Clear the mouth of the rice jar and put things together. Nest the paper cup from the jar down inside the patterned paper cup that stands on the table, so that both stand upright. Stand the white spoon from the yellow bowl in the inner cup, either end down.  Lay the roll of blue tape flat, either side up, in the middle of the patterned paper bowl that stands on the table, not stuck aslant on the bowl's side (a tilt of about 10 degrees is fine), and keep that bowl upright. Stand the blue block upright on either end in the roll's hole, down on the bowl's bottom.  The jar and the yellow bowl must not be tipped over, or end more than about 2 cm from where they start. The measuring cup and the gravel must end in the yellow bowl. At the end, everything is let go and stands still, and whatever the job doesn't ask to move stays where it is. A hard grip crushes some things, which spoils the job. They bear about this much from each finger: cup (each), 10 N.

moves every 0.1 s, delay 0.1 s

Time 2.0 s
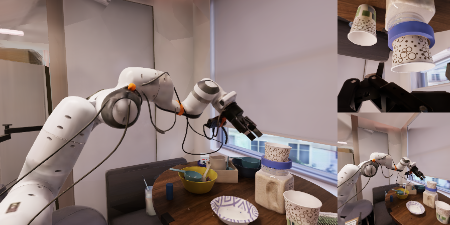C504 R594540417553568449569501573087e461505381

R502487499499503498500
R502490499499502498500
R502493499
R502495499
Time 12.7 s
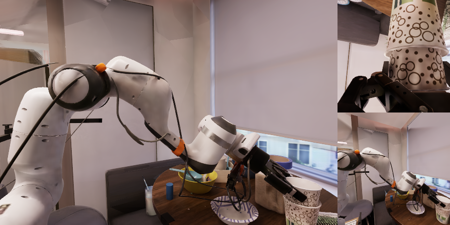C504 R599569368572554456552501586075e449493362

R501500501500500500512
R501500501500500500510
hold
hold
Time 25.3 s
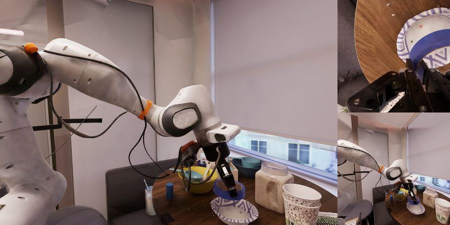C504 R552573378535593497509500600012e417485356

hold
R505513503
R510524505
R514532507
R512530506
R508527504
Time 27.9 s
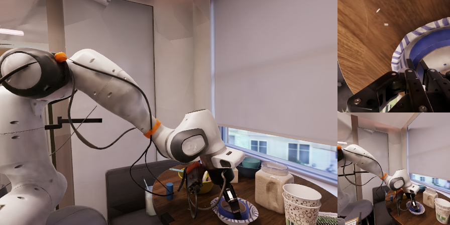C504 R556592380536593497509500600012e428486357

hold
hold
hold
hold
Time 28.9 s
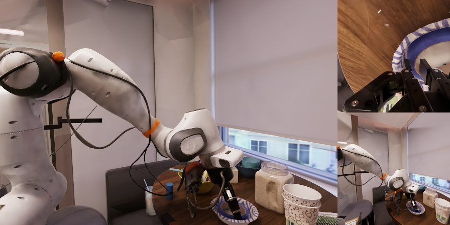C504 R556591380536593497509500600022e427486357

hold
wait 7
R501489501
R501477500
R496459504500499503500
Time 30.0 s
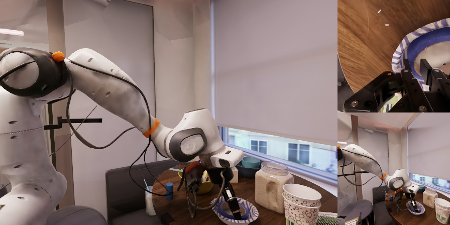C504 R556591380536593497509500600021e426486357

R489444508500497506500
R474441521501494509536
R461444534502492511536
R446459546502492512533
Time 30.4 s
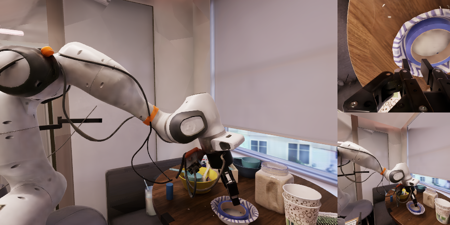C504 R552576382530595496507502600032e420485357

R436473553502492513524
R430486556502491513516
R428493556503492513507
R427499554503493513500
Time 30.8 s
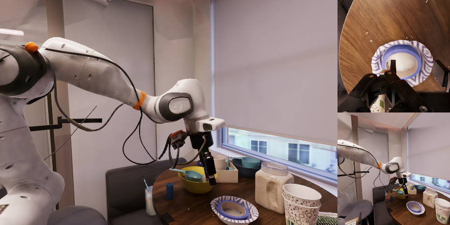C504 R534570397518598497498503600056e412485356

R426503553503493513500
R429505549503494512500
R432505546502495511500
R444504537502496509500
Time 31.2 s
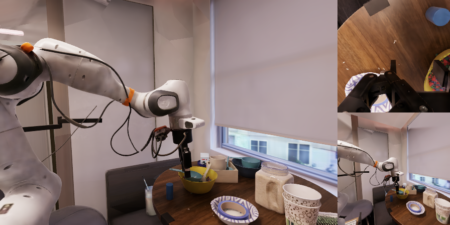C504 R514572412507600498491503600056e407485356

R454503530502497508500
R469501518503499506500
R480500510503500504500
R487499505503500503500
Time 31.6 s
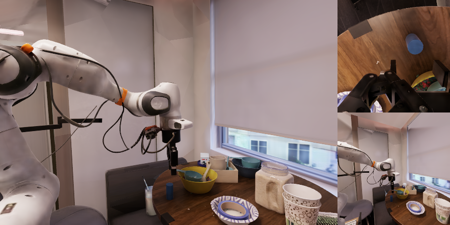C504 R506573419502600497488503599056e405485356

R489498504503501503500
R489497504503501503500
R489497504503500502500
R491497503
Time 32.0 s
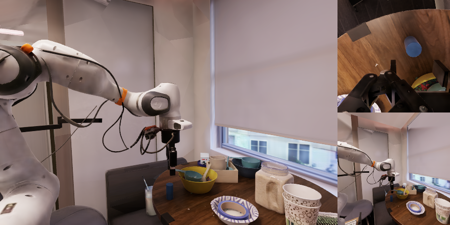C504 R504573419501600498489502599056e404485356

R494498502
R496499501
hold
hold
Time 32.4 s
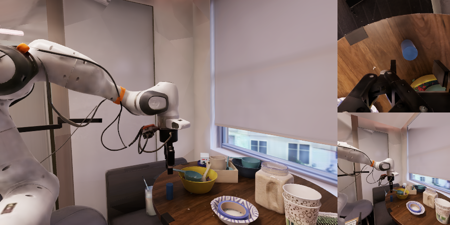C504 R503572420501600500489500599056e403485355

hold
hold
hold
hold
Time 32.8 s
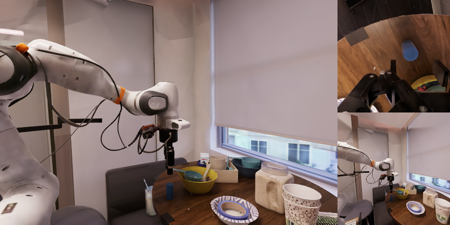C504 R503572419500600500488500599056e403485355

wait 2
R501509501
R502518502
R502528503
R503535504
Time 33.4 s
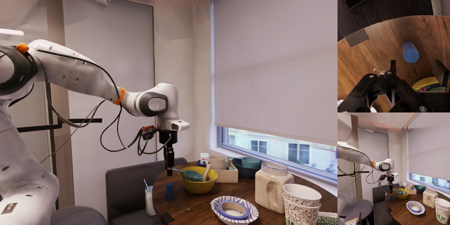C504 R502575419500600500488500599056e404485355

R504538504
R504537504
R504532504
R504527504
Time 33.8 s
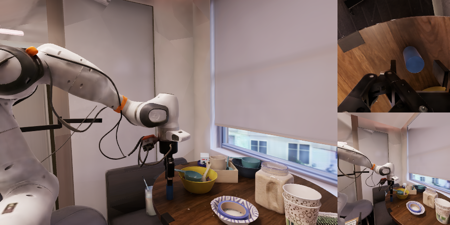C504 R502586419499600500488500599056e406485356

R503517504
R503509504
R503504504
R504502504
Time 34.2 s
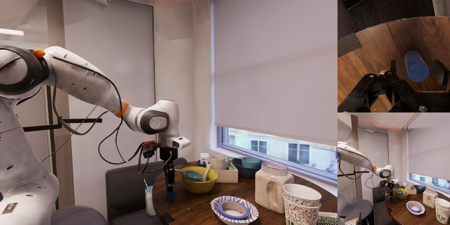C504 R502589419499600500488500599056e408485357

R504502504
R503502503
R502502502500501500460
R501502501499501500460
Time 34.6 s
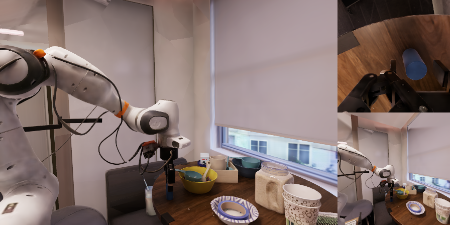C504 R503590420500600500487500599054e408485357

R502501500499502500460
R502500499500501500460
R502499498500501500465
R502499498500501500470
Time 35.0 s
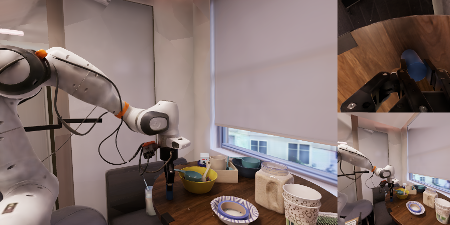C504 R503590421500600500488500599030e408485357

R502499499500500500470
R501499500500500500470
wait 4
R501486500
R502474500
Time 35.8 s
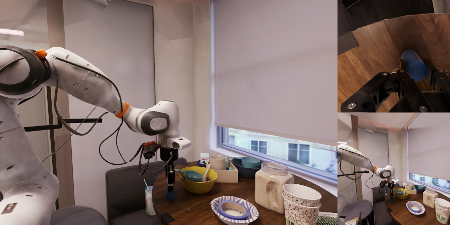C504 R503590420500600500488500599030e408485357

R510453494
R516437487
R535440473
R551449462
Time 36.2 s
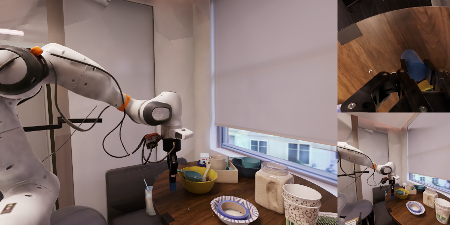C504 R508576420501600501490499599030e409485357

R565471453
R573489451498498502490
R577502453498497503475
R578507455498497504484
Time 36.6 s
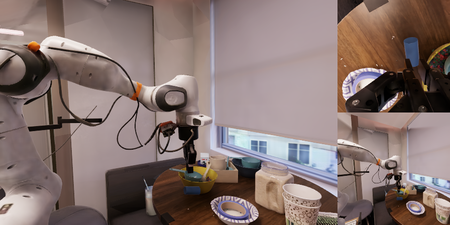C504 R528568405503600502491499600007e416485357

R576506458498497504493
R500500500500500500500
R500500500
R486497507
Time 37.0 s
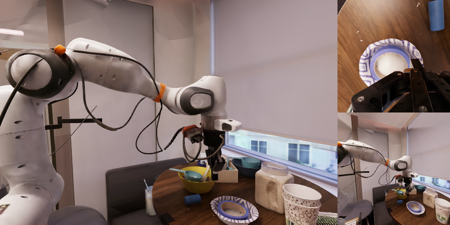C504 R542571399502600502491498600000e428486359

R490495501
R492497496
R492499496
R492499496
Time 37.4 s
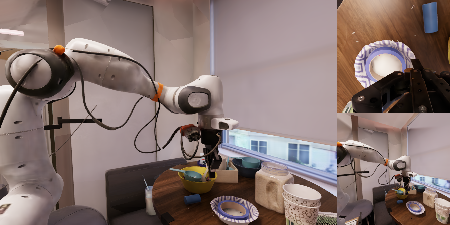C504 R541569400502600502490498600000e427486359

R492499496
R494499497
R496499498
hold
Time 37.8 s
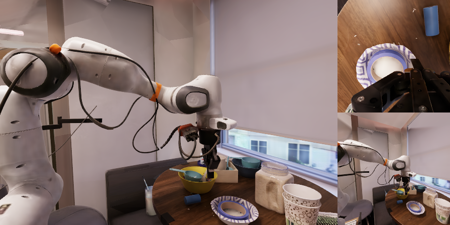C504 R539569399502600502491498600000e425486359

hold
R502501501
R503501501
R503501500
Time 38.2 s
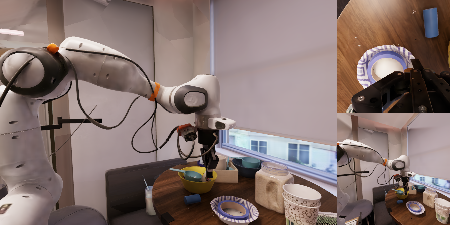C504 R539569399503600502491498600000e424486358

R502501500
R495506503501498495540
R487511507503496490540
R471519512505493480540
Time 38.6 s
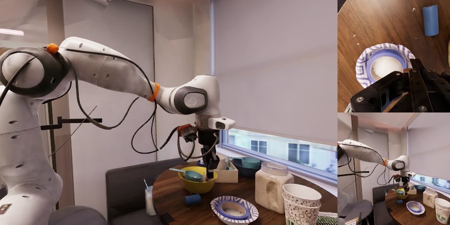C504 R540570400507600503490497599011e421485357

R455523515506490473535
R443525515507487469527
R435525512507486467518
R442521506505488472510
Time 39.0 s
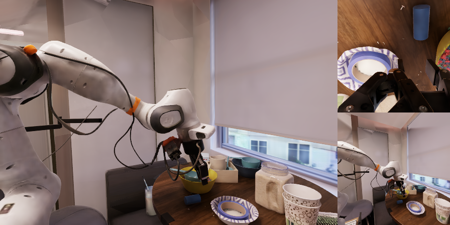C504 R530578408534593514479493598046e406486353

R452517500503491477500
R470508496501494485500
R485501494500497491500
R495497495499498496500
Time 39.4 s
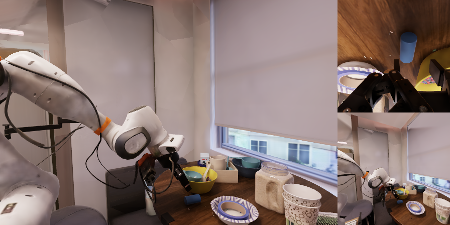C504 R518583409549585521471493596047e391488348

R500496496
R502497498
R502498498
R502498498
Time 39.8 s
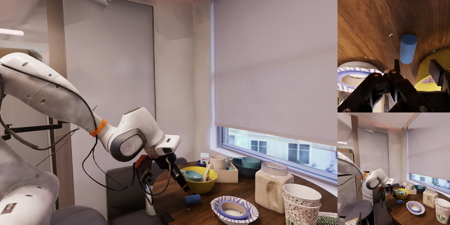C504 R518583409550584521470494595047e389489347

R502498498
R502498498
R502499498
R501499499
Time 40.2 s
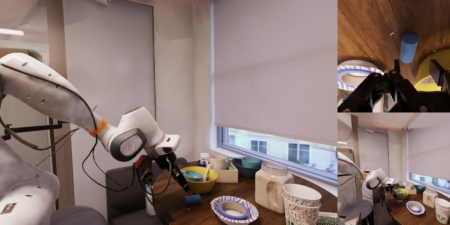C504 R518582408550584521469495595047e389489348

hold
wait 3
R503507502
R505514503
R507523505
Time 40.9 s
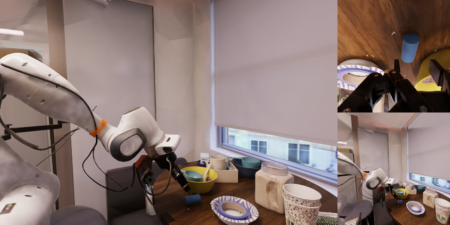C504 R518582408550584520470496595047e390489349

R510531506
R511536506
R511538506
R510533506
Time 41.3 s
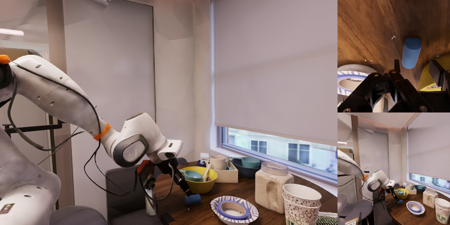C504 R521589409550584520469496595047e395487352

R509529506
R506520505
R504512504
R503507504
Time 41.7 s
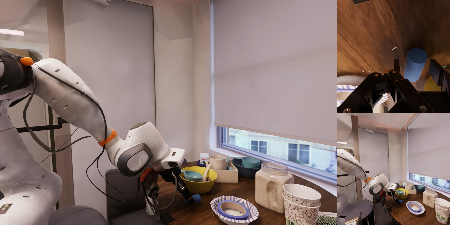C504 R522596410550584520469496595047e402486355

R502504504
R502503504
R502503504
R502503503501501500460
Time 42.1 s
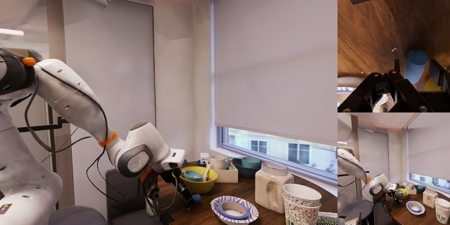C504 R522596410550584520469496595047e403485356

R502503502501501500460
R502502501501501500460
R501501501500500500465
R501500500500500500471
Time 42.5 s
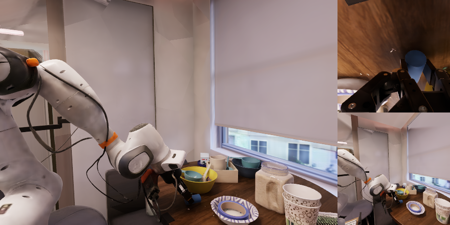C504 R523597410550584520470495595029e404485356

R500500500500500500472
R500500500500500500472
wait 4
R499490498499499501490
R499480496498498502490
R501472492490493507490
R503465488483486511490
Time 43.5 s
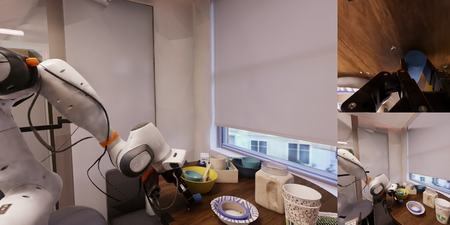C504 R523595410548586519469497595029e404485355

R505460485477481515490
R507458484474478517490
R508462485473477519490
R510467487473476520490
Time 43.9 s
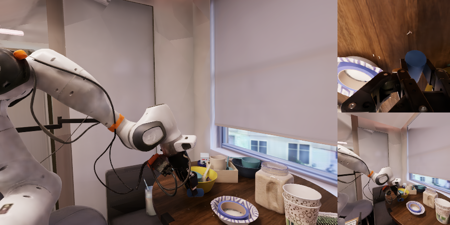C504 R525584404532595502452515587029e404485355

R514475489473476522490
R519481490472476523490
R524485491472476523490
R527488493472476523490
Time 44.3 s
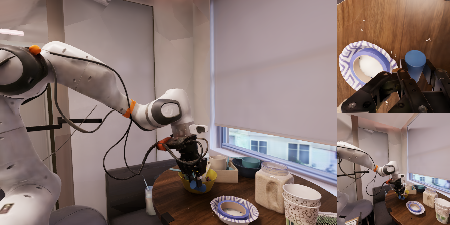C504 R529576399516596479431526567029e415485358

R530490493472476523490
R533491494472476523490
R536493493472476524490
R538494493472477524490
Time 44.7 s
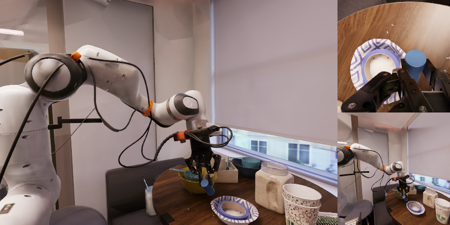C504 R538574394505588453413527541029e434489366

R538496494471477524490
R538497495471478523490
R535496496473479522490
R532495498475480521490
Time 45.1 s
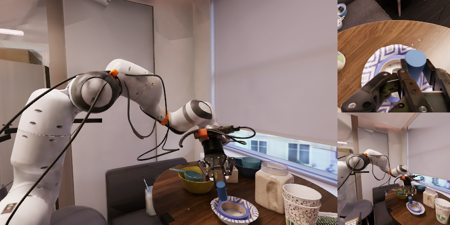C504 R550575389502570429402516513029e451497374

R524493499479484518490
R518491500483488515490
R509490502490493511490
R503488503494496507490
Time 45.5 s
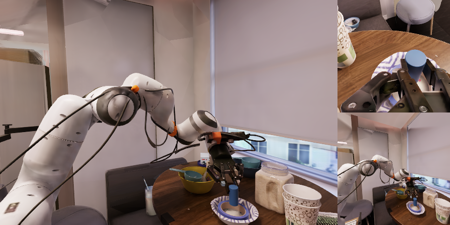C504 R557577388505556417400504497029e459504380

R499487504497498505490
R496486503498499504490
R495487504498499503490
R495488503498499503490
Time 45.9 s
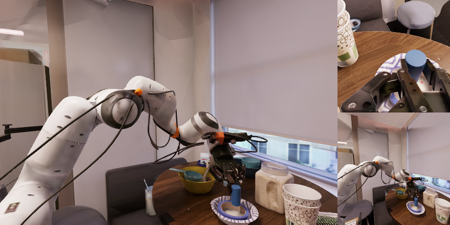C504 R558576388504555417400502496029e461505381

R496491503
R497494502
R498498500
R498500499
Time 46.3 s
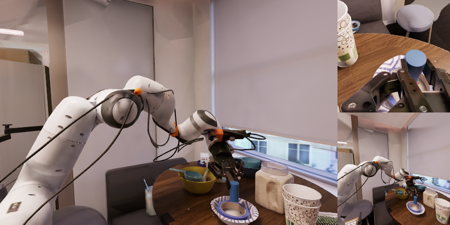C504 R557573389504554416400500495029e460505382

R499501498
R499501499
R498501500
R498501501
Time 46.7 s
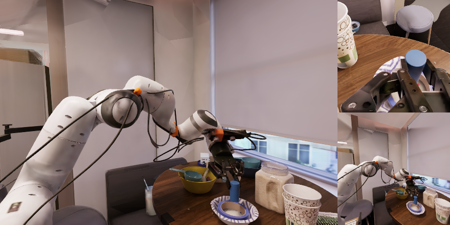C504 R557573388504553416400499495029e460505382

R498501501
R498501501
R498501501
R498501501
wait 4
R500512501
R500521502
R500528503499500500490
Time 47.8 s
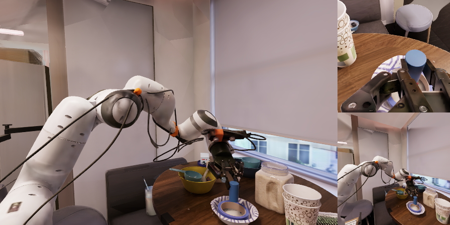C504 R556575389503554416400498495028e461506382

R501526503
R502525503
R503523502
R503521501
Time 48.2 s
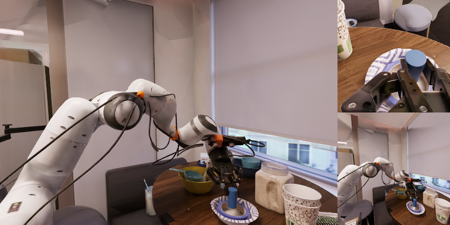C504 R556581389502553415400497495028e462507383

R503519500
R503517500
R503516499
R503516499
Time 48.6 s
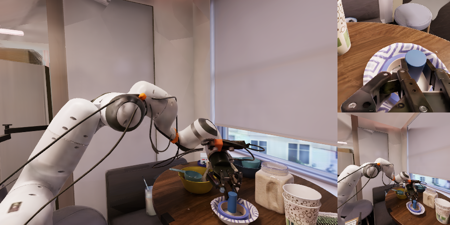C504 R556584390503553415400497495028e463508383

R503517499
R504514499
R504512499
R504509498
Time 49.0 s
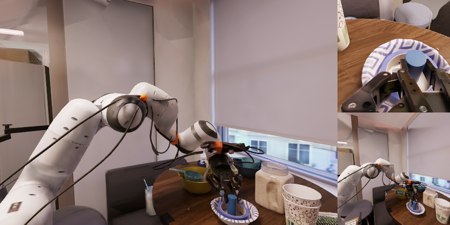C504 R556587390503553415400497495028e463508384

R504507498
R504507498
R503506498
R502505498
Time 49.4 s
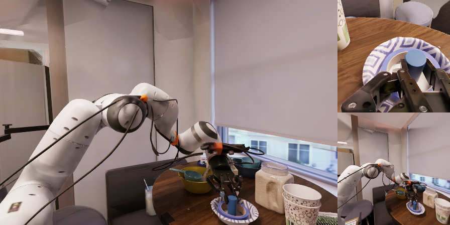C504 R556588390503553415400498495028e464509384

R502502498
hold
hold
hold
